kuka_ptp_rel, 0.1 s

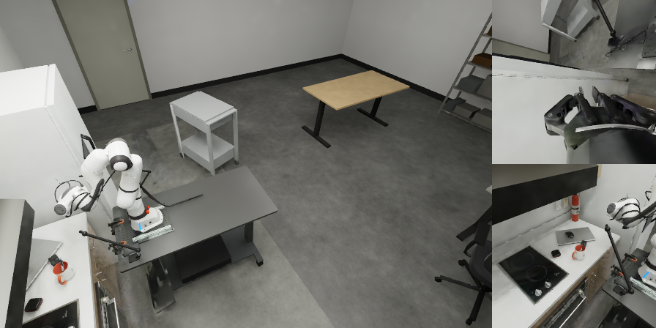R joints -19 -22 17 -161 -53 114 29, 292 -199 217, -20 -79 -58, -13 61 -78, 24. Camera -183 1389 1584, -33 -68 -65, -90 44 0

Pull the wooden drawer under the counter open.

PTP_REL {A1 0.23, A2 4.31, A3 1.58, A4 -0.88, A5 -8.48, A6 -0.40, A7 4.69}
GRIP(23.6)
